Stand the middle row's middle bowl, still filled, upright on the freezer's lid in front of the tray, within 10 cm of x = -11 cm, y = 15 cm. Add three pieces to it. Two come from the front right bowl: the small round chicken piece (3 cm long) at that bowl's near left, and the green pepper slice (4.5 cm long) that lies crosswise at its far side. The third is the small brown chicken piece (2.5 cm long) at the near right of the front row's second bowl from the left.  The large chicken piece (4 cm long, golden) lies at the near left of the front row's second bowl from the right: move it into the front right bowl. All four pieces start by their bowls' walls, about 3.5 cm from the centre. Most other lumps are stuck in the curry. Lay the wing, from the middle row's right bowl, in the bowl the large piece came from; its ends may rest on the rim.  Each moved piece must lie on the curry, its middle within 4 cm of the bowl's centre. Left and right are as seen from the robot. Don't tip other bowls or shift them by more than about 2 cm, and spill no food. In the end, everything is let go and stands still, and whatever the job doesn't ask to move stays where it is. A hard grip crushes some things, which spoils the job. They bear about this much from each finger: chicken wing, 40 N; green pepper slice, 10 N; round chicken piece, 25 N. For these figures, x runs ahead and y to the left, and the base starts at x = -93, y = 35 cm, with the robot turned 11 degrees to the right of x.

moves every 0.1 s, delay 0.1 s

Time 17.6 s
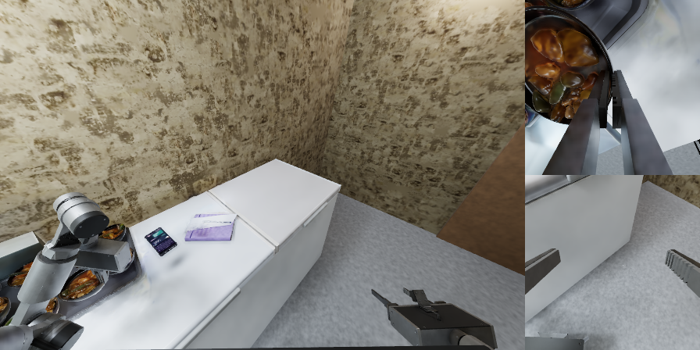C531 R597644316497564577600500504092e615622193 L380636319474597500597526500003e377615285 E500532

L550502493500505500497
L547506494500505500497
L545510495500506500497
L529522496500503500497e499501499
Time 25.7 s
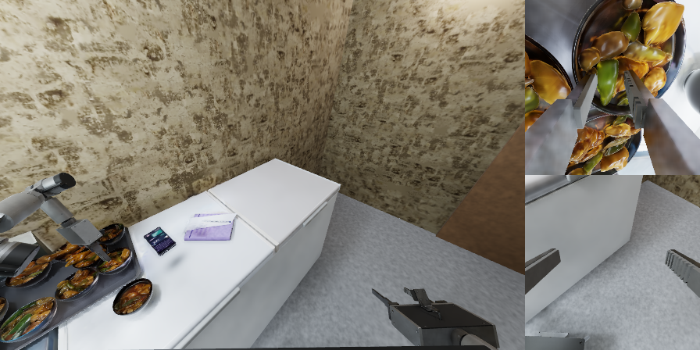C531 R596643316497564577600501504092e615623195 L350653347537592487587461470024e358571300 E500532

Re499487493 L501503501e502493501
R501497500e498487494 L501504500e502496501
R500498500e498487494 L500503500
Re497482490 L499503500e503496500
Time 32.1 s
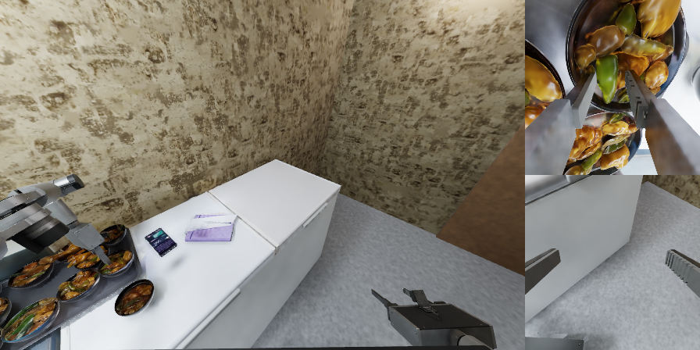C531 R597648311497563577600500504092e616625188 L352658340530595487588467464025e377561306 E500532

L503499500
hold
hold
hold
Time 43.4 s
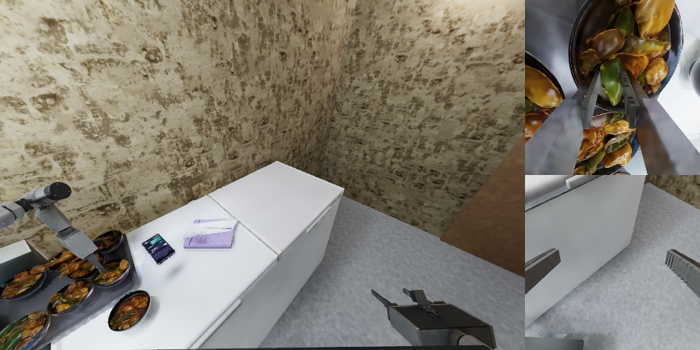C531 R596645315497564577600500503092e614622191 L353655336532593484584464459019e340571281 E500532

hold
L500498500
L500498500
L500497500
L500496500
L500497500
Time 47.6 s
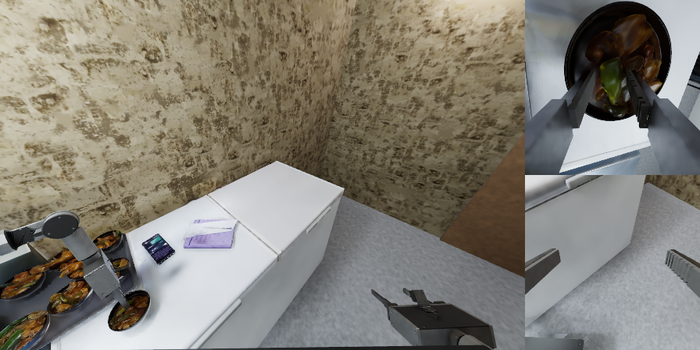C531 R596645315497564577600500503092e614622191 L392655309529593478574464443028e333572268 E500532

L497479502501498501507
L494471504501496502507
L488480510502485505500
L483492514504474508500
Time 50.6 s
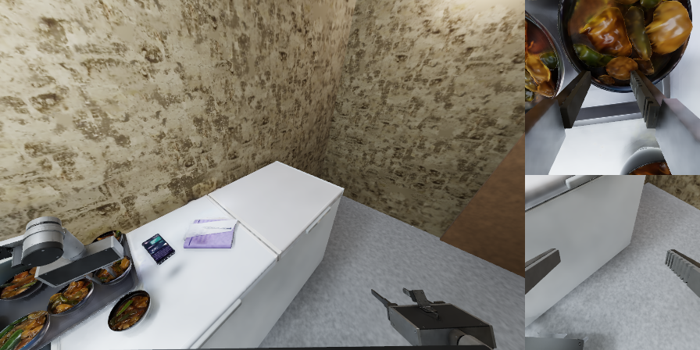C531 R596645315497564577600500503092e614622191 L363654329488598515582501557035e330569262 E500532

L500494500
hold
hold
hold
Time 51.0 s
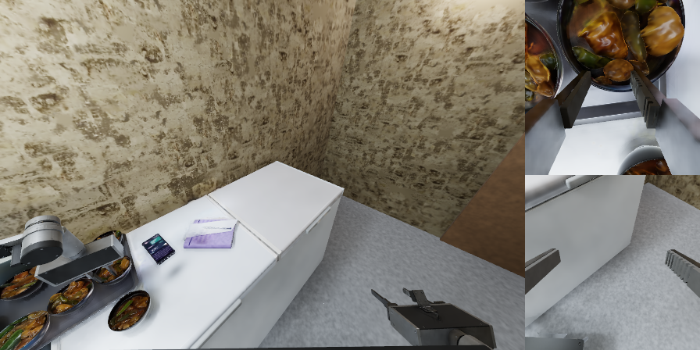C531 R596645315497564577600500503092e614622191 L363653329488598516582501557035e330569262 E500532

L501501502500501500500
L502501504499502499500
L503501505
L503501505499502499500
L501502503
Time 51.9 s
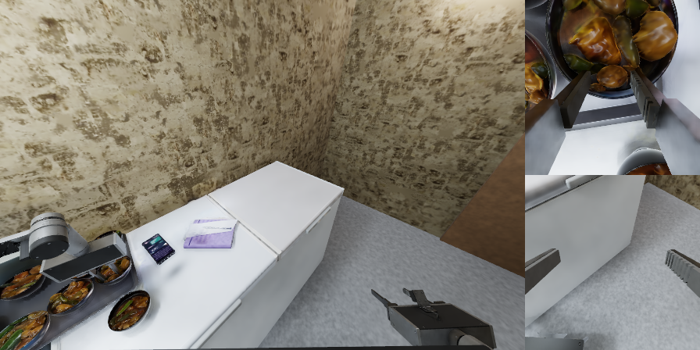C531 R596645315497564577600500503092e614622191 L364654332490598515584501555035e331570264 E500532

L500503501
hold
hold
hold
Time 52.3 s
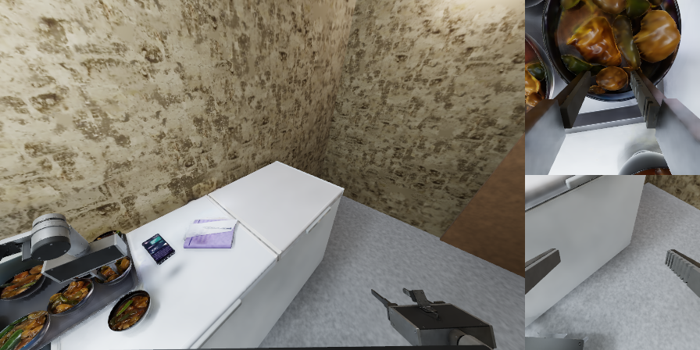C531 R596645315497564577600500503092e614622191 L364655332490598514584501555035e331571264 E500532

hold
L501501500
L501502500
L501502500
L500502500
L500502500
L500502500
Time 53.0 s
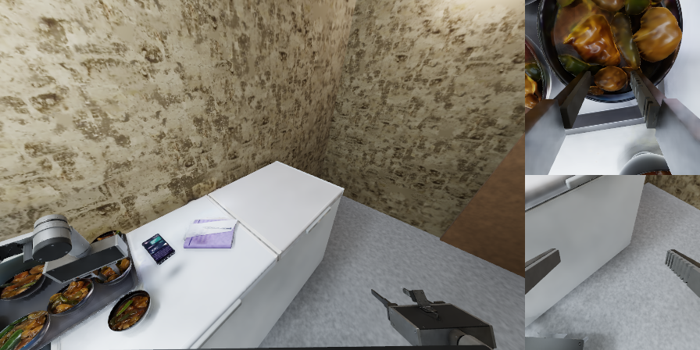C531 R596645315497564577600500503092e614622191 L364656332490598515584501554035e331571264 E500532

L500502500
L500502501
hold
hold
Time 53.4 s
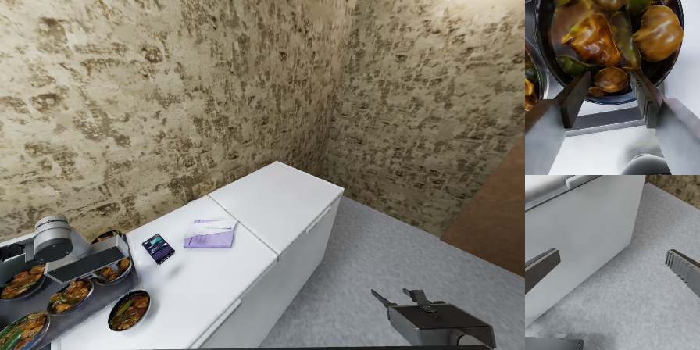C531 R596645315497564577600500503092e614622191 L364657332490598515584500554035e331572264 E500532

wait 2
L500500500500500500495
L500500499500500500495
L500500499500500500491
L500500500500500500491
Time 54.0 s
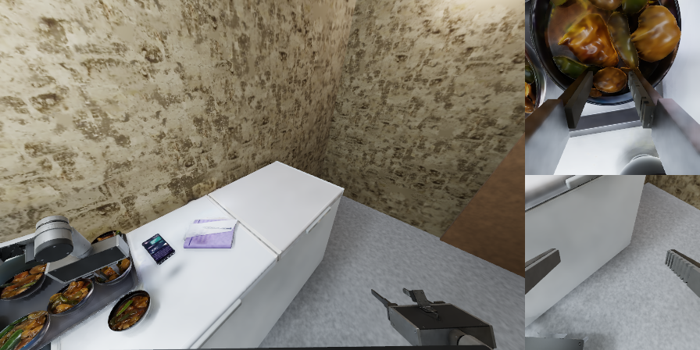C531 R596645315497564577600500503092e614622191 L364657333490598515584500554030e331572264 E500532

L500500500500500500491
L500500500500500500491
L499500500500500500495
L500500500500500500495
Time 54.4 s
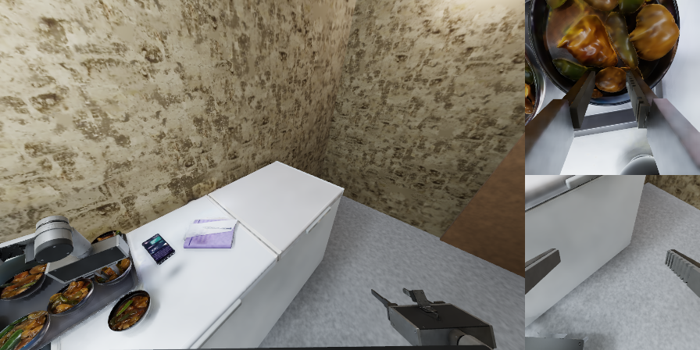C531 R596645315497564577600500503092e614622191 L364657333490598515584500554027e331572264 E500532

L500500500500500500495
L500499500500500500506
hold
hold
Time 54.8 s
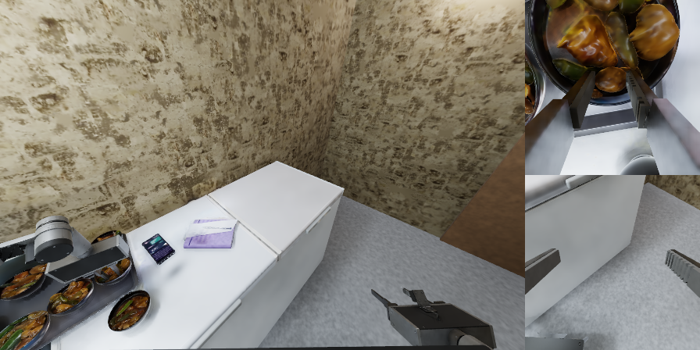C531 R596645315497564577600500503092e614622191 L364657333490598515584500554027e331572264 E500532

hold
L500498500
L500495500
L500492500
L500485500
L500480501
L510480494501504500500
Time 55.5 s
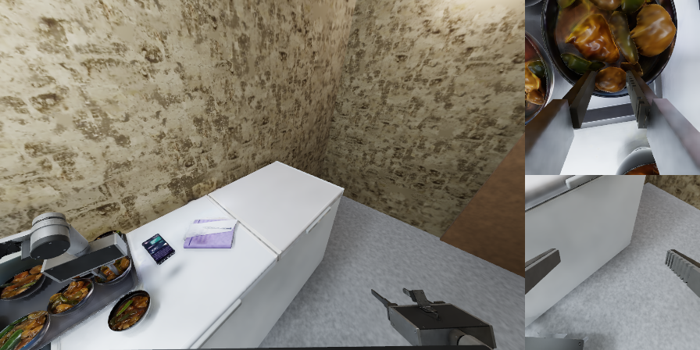C531 R596645315497564577600500503092e614622191 L364653332490599514584501554027e331570264 E500532

L519481487501508500500
L529490479500511500500
L537497474500515500500
L539499472500516500500
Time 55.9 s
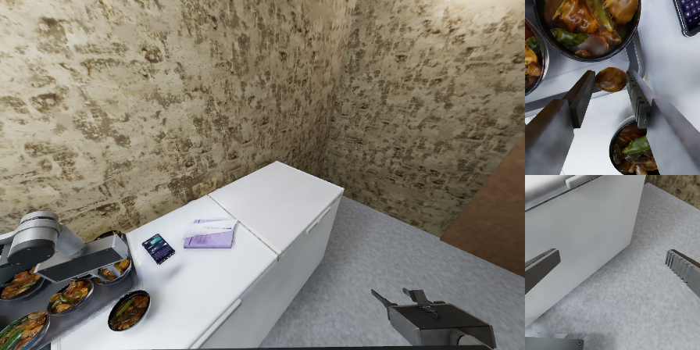C531 R596645315497564577600500503092e614622191 L374647325492598516591500542027e331569264 E500532

L539500472500516500500
L540500472500516500500e510529510
L540499472500516500500e515539513
L536505476500514500500
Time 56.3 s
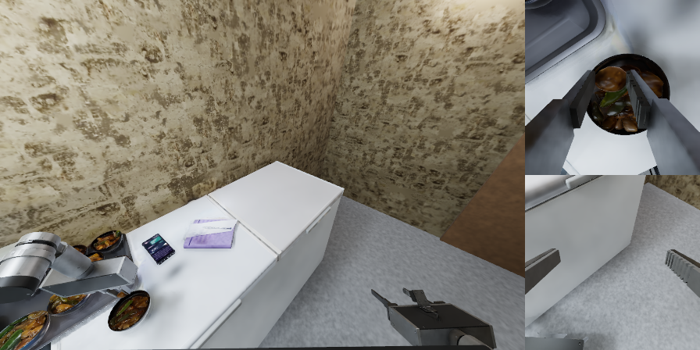C531 R596645315497564577600500503092e614622191 L392647313496598517598501518027e333576267 E500532

L530509480500511500500
L516514491501506499500
L503518500
L500516499
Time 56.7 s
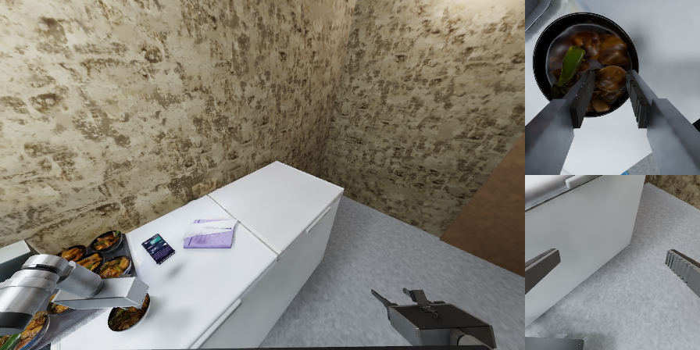C531 R597648316498564577600500503092e615625193 L403655309499598518600500505027e338583274 E500532

L500510499e505521494
L500504500e505517496
L501502498
hold
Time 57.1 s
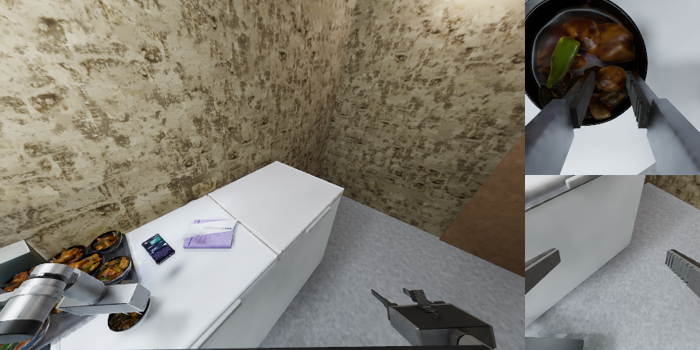C531 R597648317498564577600500503092e615625193 L403659308499598518600500505027e338589271 E500532

hold
L500499501500500500514
L500499501500500500509
hold
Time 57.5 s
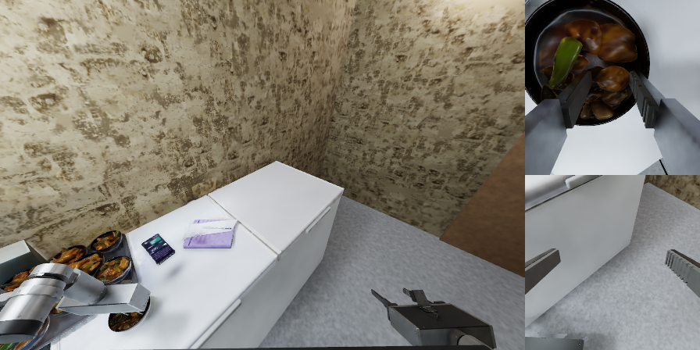C531 R597648317498564577600500503092e615625193 L403659308499598518600500505036e338589272 E500532

hold
hold
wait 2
L500494500
L500488500
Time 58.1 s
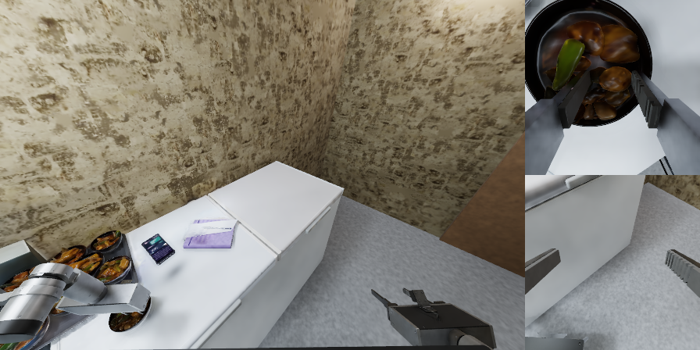C531 R597648317498564577600500503092e615625193 L403658308499598518600500505036e338588272 E500532

L493479499499500500540e490461506
L484472499499499500540
L464481497499498500535
L448492493498497500522
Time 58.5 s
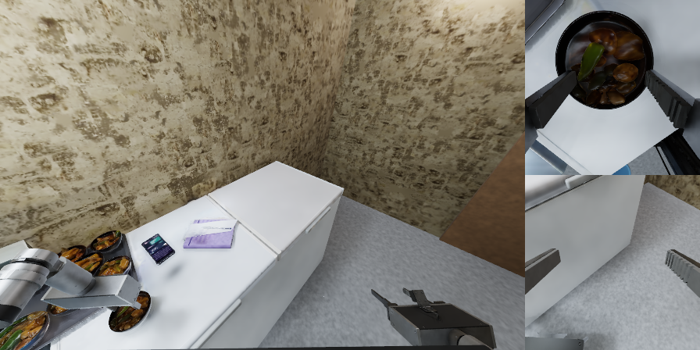C531 R597648316498564577600500503092e615625193 L398650308499599516600500505067e334572270 E500532

L440496491496496501509
L440497491496496501500
L441497491496495500500
L441496491496495500500
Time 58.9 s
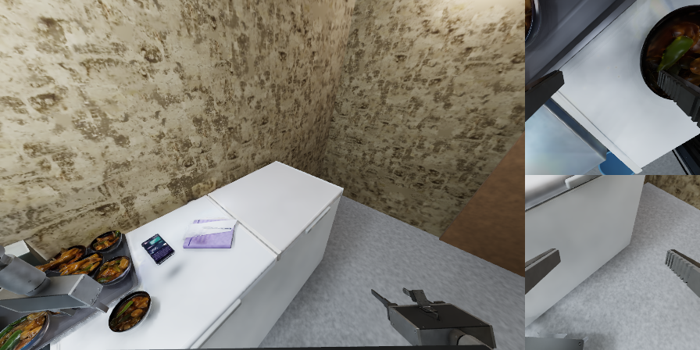C531 R597648317498564577600500503092e615625193 L373648304499599510600500509082e329544251 E500532

L442495491496496500500e513454481
L443496492496496500500e514462489
L442499488495496500500
L443497490496496500500
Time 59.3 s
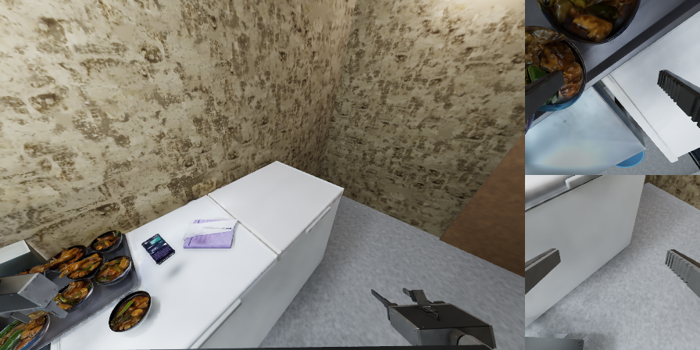C531 R597648317498564577600500503092e615625193 L347647300498600503599501513082e333528243 E500532

L458506494498496500500
L472516496499497499500e501500511
L487516498e502498515
L497514497
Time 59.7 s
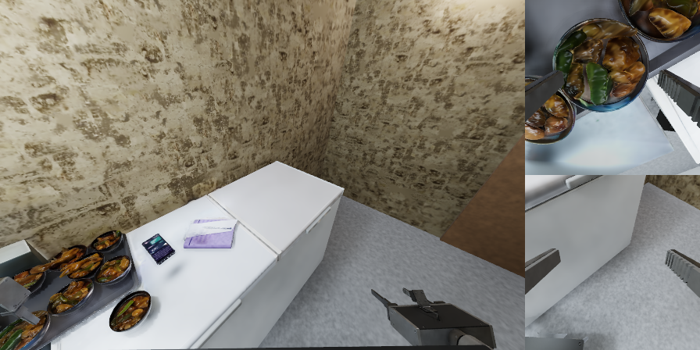C531 R596645315497564577600500503092e614622191 L330648294499600501598501517082e332524240 E500532

L500508498
hold
hold
hold
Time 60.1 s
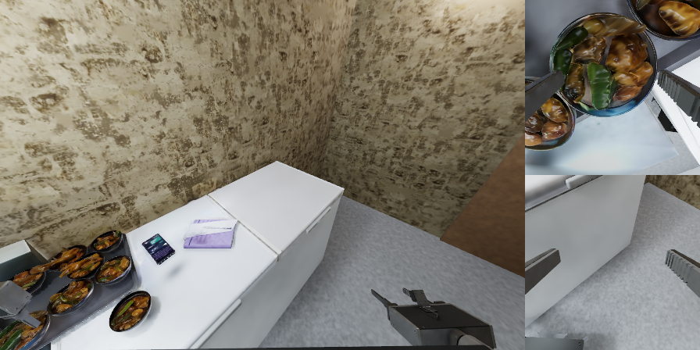C531 R597648317498564577600500503092e615625193 L331653297499600500599501517082e333527245 E500532

L501506499
L502513497
L502511497
L501507499499500501500e504495513
L500505500500500499500e505494512
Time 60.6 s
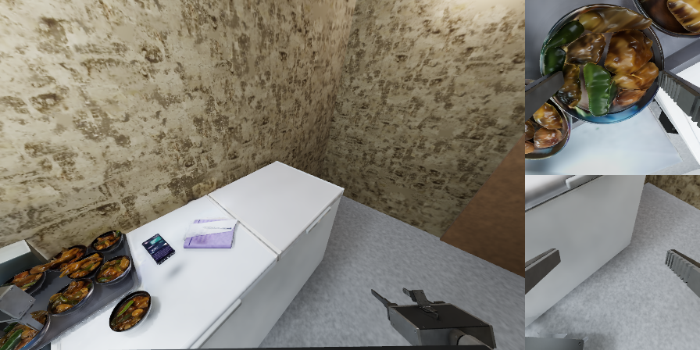C531 R597648317497564577600500503092e615625193 L331657296499600500598501517082e333528247 E500532

L499504497500500495500
L500502499501499494500
L501502500501499495500
L501502500501500495500e501499505
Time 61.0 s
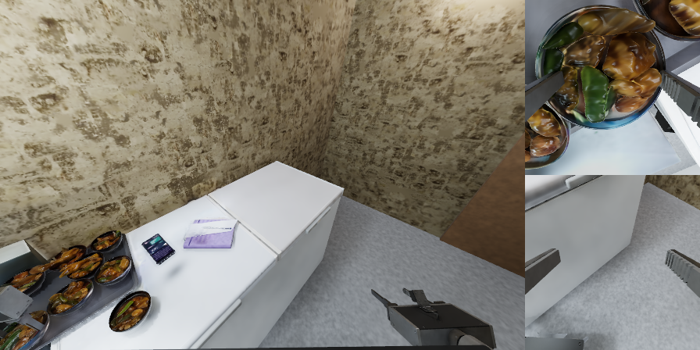C531 R597648317498564577600500503092e615625193 L331658297505600502598495518082e333527249 E500532

L501502500501500495500e502498506
L500502498
hold
hold
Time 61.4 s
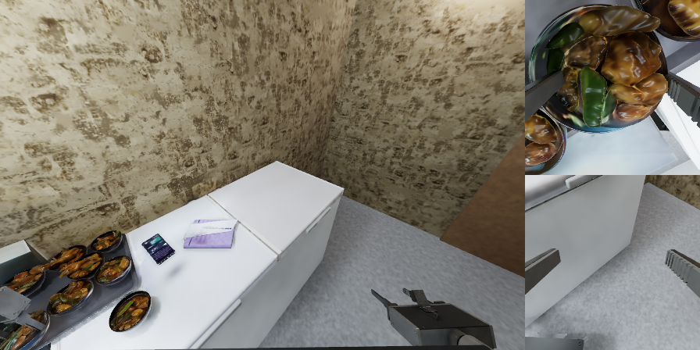C531 R597648317498564577600500503092e615625193 L331659297510599503598490518082e334528250 E500532

hold
L501493499
L500487499
L501482500500498500495
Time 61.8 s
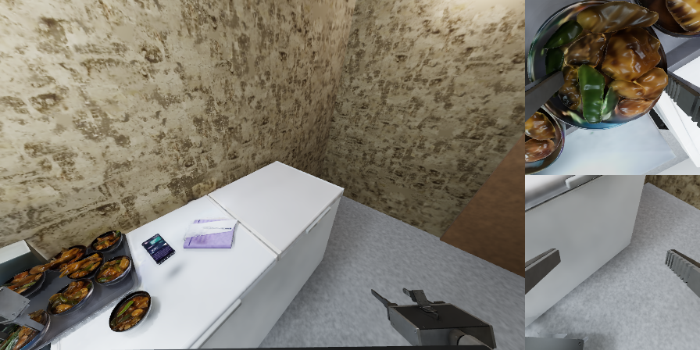C531 R597648317498564577600500503092e615625193 L331658296510599502598490518082e334526250 E500532

L503479501500496500495
L503487501499485501491e512481507
L503496501499474502491e514480516
L504501499498470503491
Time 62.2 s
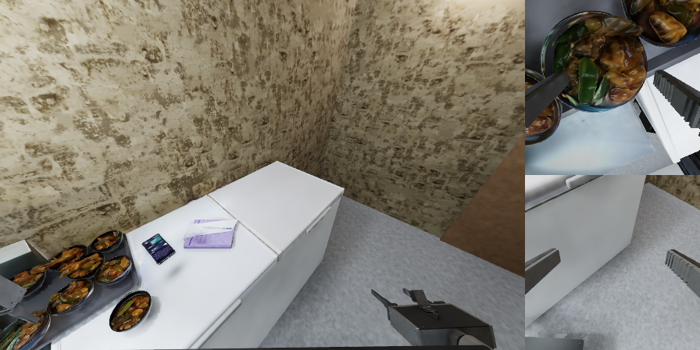C531 R596645315497564577600500503092e614622191 L332648294509600504593490535073e337517247 E500532

L505500500499470503491
L506501499499470503491
L506501500499469503491
L505501499498469503491
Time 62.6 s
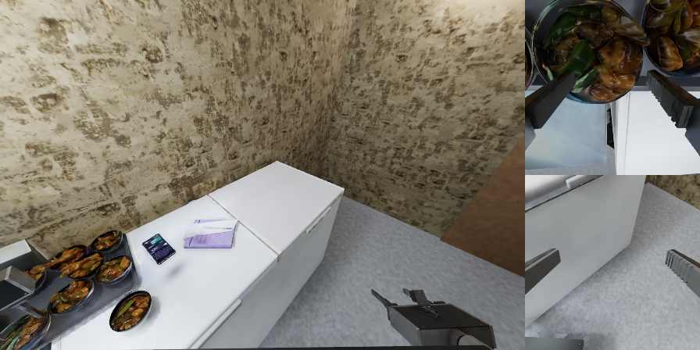C531 R596645315497564577600500503092e614622191 L334649294503600506566494575060e344510256 E500532

L505501499498469503491
L506501500499469503491
L505500500499469503491
L505501500499472503491
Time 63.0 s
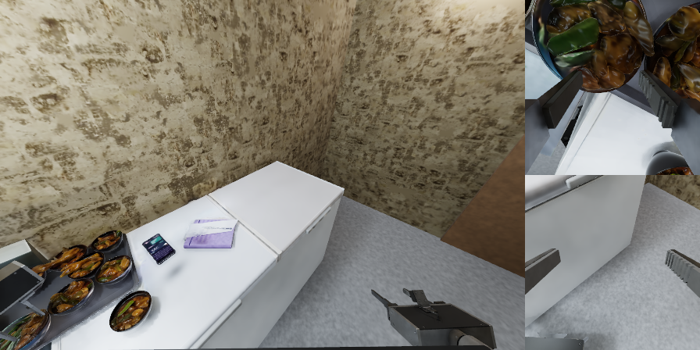C531 R596645315497564577600500503092e614622191 L337649295496600504523497597048e354506268 E500532

L505501500499475503491
L503500499499483502491
L501500499499491501492
L500500500500496500495
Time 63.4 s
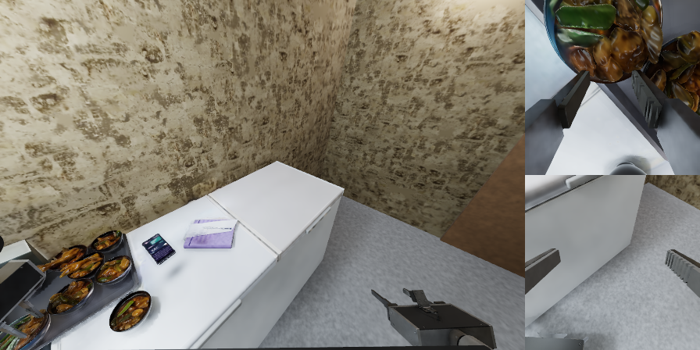C531 R596645314497564577600500503092e614622191 L339649295492600501491498600035e361505277 E500532

hold
hold
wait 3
L501503501499499500500
L501506501498499500500
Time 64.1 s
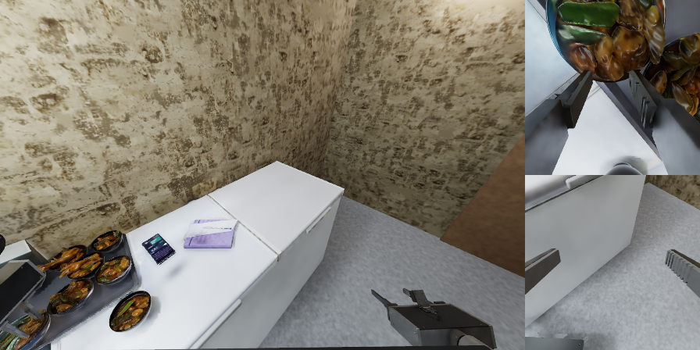C531 R596645315497564577600500503092e614622191 L339649295492600501489498599032e362505278 E500532

L501507499
L501507499498499500500
L501506500
L501505500
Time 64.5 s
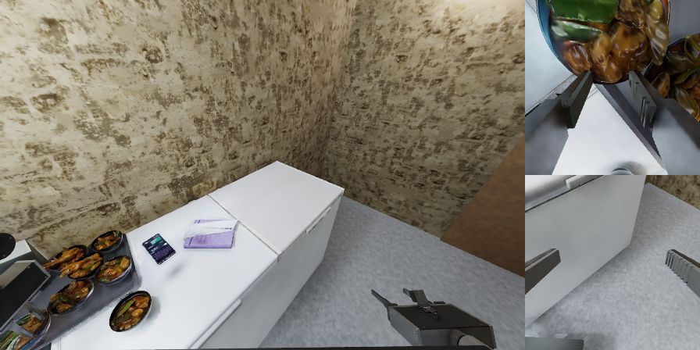C531 R596645314497564577600500503092e614622191 L339652295492600498488501599032e362508281 E500532

L500503500500500500495
L500501500500500500495
L500500500500500500491
L500500500500500500491
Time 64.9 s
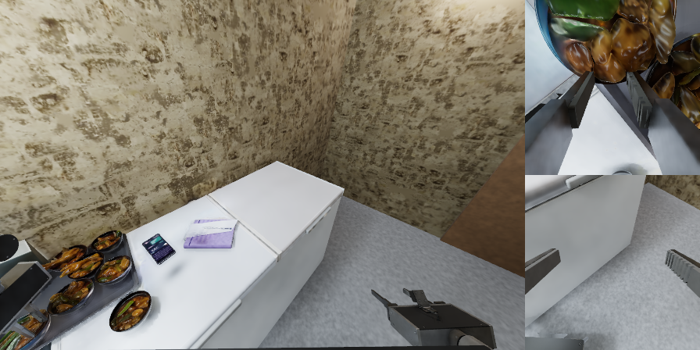C531 R596645314497564577600500503092e614622191 L340653295492600498488501599027e362509282 E500532

L500500500500500500491
L500499500500500500495
L500499500500500500495
L500500500500500500495
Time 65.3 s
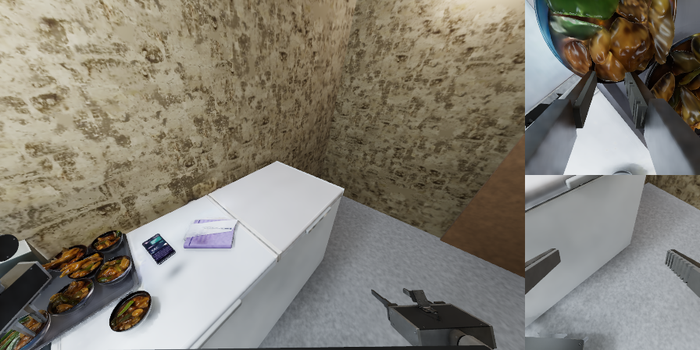C531 R596645314497564577600500503092e614622191 L340653295492600498488501599025e362509282 E500532

L500500500500500500505
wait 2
L501498500
L502497500
L501496500
L501494501
L501496501
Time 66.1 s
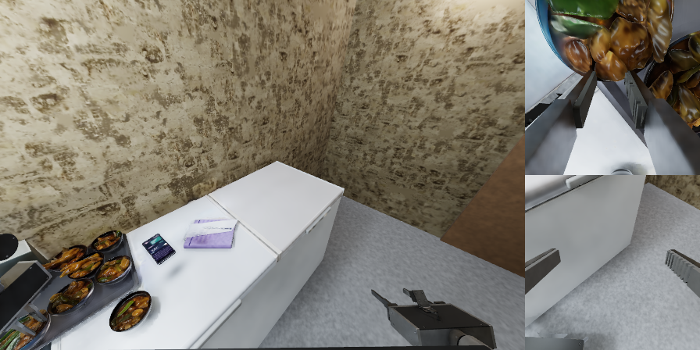C531 R596645314497564577600500503092e614622191 L340652295492600498488501599025e363508281 E500532

hold
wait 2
L500495500
L501490500
L501489501
